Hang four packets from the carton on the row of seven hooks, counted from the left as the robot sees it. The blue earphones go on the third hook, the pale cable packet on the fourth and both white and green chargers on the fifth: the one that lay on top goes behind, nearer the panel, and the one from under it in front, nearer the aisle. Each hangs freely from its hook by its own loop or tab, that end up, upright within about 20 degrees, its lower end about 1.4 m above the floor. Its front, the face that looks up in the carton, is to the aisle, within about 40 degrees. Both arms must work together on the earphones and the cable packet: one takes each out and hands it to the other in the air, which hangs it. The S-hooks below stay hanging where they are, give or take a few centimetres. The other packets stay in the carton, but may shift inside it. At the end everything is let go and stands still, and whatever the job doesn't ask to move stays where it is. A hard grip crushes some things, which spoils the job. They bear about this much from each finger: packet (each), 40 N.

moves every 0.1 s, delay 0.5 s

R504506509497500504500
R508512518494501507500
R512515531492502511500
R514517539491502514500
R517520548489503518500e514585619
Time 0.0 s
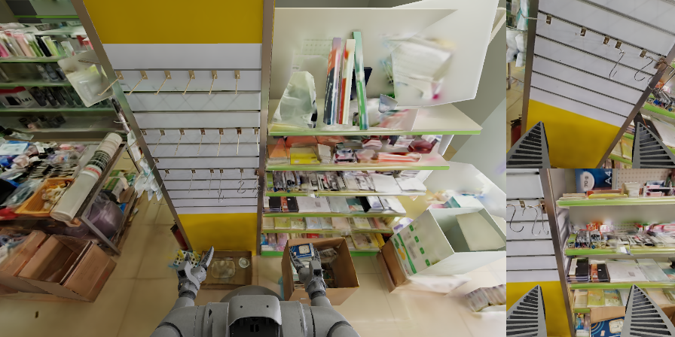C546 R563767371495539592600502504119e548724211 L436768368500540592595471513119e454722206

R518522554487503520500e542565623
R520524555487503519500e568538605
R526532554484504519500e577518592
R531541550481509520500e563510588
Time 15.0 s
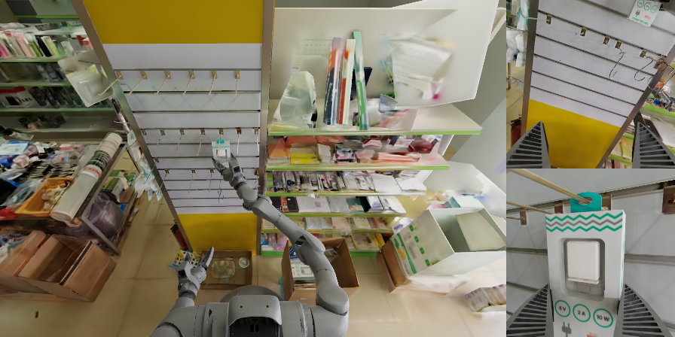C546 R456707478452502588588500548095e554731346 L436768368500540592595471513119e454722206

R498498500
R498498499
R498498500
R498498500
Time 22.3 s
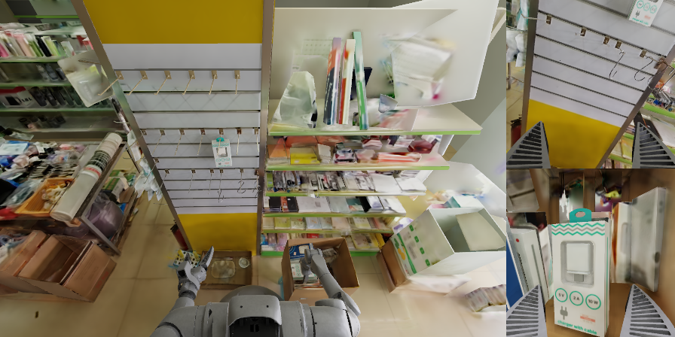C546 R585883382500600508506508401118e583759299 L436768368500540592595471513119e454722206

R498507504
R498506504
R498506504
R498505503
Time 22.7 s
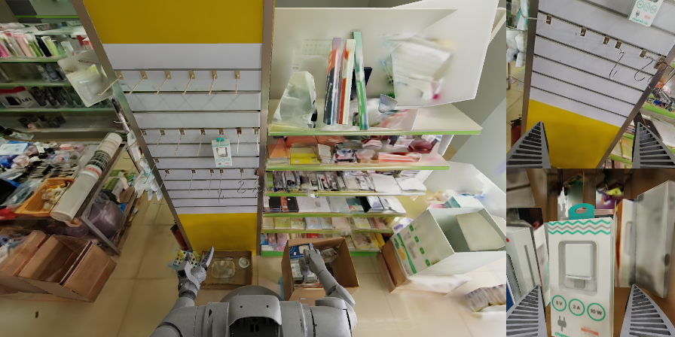C546 R585890384501600507506507400118e580758305 L436768368500540592595471513119e454722206

R499505503
R499503503e499497508
R499501503
R502499504
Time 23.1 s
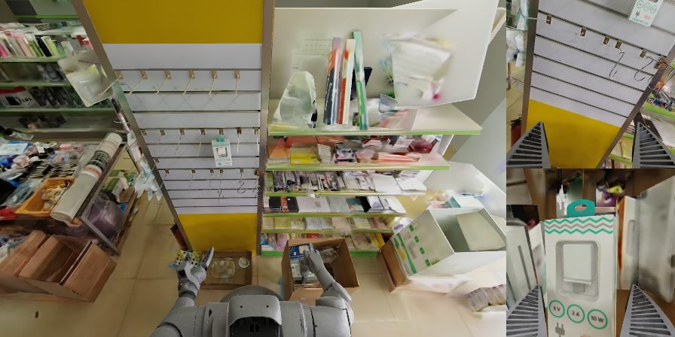C546 R584893384500600507506507400118e578758308 L436768368500540592595471513119e454722206

R502499503500501500495
R501499502500501500495
R500498502500500500489
R500498501500500501489
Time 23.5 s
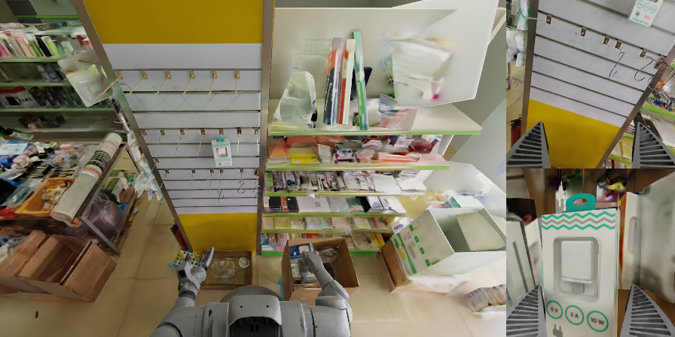C546 R583895384500600507507507400119e576758310 L436768368500540592595471513119e454722206

R501498500500500500489
R501498499500500500490
R501499498499500500491
R502500498499500500493
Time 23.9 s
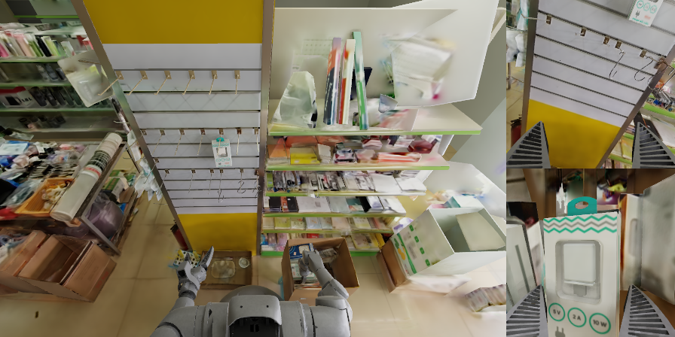C546 R584894385500600507506507400112e577758310 L436768368500540592595471513119e454722206

R501500499500500500494
R500500501500500500495
R500500500500500500495
R500500500500500500505
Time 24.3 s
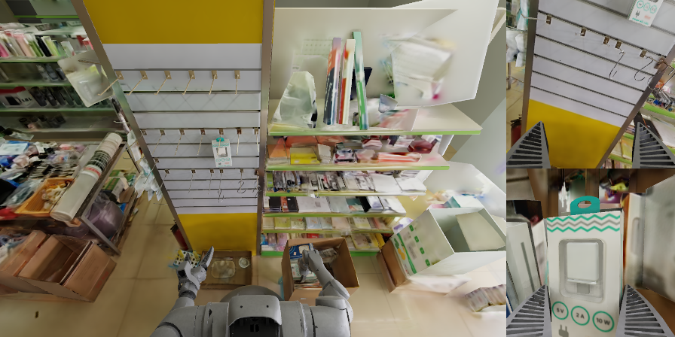C546 R584893385500600508506508401102e577758310 L436768368500540592595471513119e454722206

hold
hold
hold
R502492500
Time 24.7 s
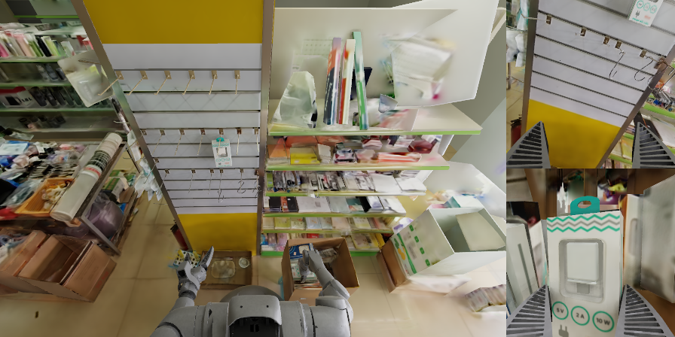C546 R584894385500600507506507400100e577758310 L436768368500540592595471513119e454722206

R502484500
R504475500502500500500
R504470499504500500500
R504458499509498501500
R503448499513496501500
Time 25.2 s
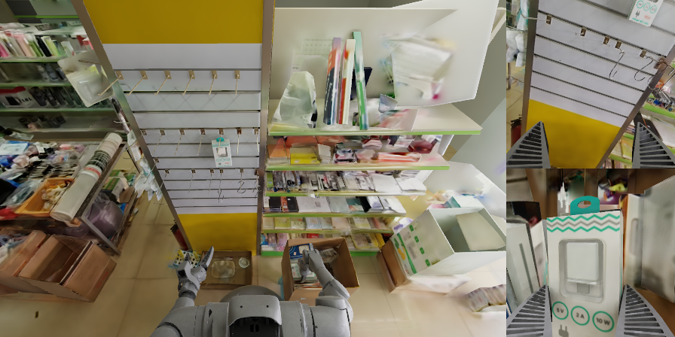C546 R584893385500600507507507400100e578757309 L436768368500540592595471513119e454722206

R504439497516494501500e555475447
R503435497517493501500e554467448
R500432500518492500500
R489435499518491500500
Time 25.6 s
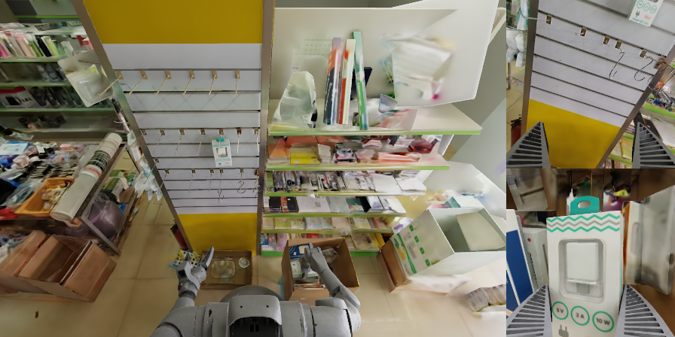C546 R584881388499599513507513401100e588756300 L436768368500540592595471513119e454722206

R471443500517488499500
R460449503516486498500
R450454511515485497500
R446457515514485496500e496505498
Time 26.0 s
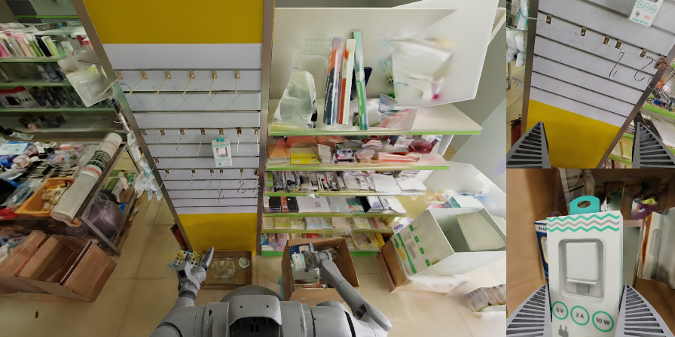C546 R585850393495591541515541410100e608747280 L436768368500540592595471513119e454722206

R441457519514485496500e491511502
R438456520515485497500
R438455521516485496500
R440452522516485496500
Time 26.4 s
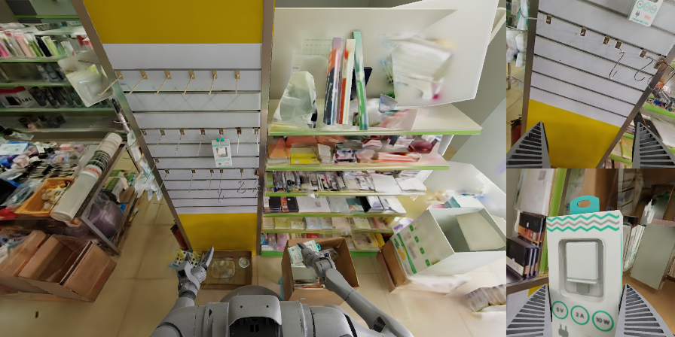C546 R571827397488579560532560427100e615739271 L436768368500540592595471513119e454722206

R441449520517485495500
R442448518518485495500
R442448515518485495500e485515511
R443445514520485494500e484515512
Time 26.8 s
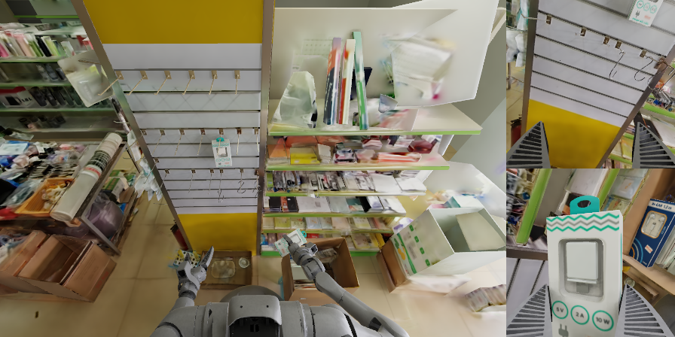C546 R551813403481569570548569446100e613741271 L436768368500540592595471513119e454722206

R442447509520484494500
R444446508520484494500
R448444507521485493500
R450444505521486493500
